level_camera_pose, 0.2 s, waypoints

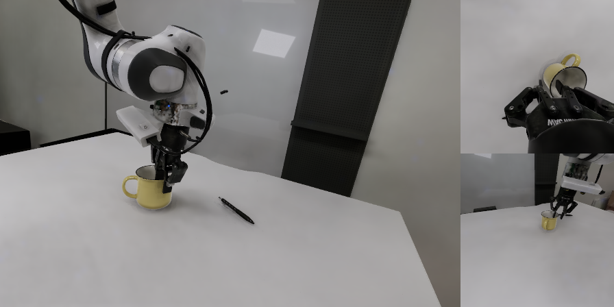R -124 285 582, -10 99 12, -63 -16 76, 41. Camera 360, 4 30 95, 99 -14 0
R469571395490599512437484576041

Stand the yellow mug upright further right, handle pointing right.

R469571396489599513437483576041
